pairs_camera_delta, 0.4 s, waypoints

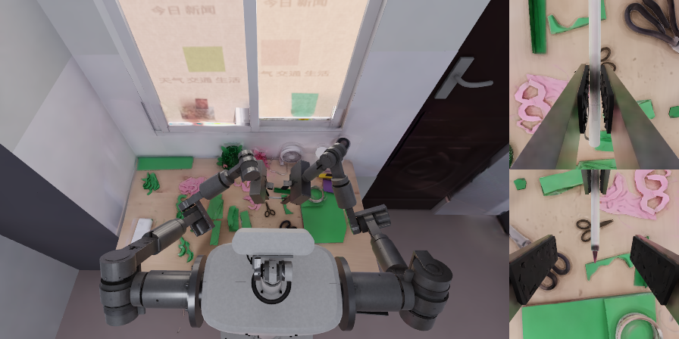R 132 114 1253, -41 47 78, 7 -84 54, 64. L 52 121 1277, 27 54 80, -8 84 -54, 9. Camera 1276, -3 -55 -84

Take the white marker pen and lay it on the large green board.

R: position x=-25 y=+14 z=+22 rotation rx=-0.2 ry=-0.1 rz=-0.2 grip=-1 | L: position x=+0 y=+0 z=+0 grip=-9
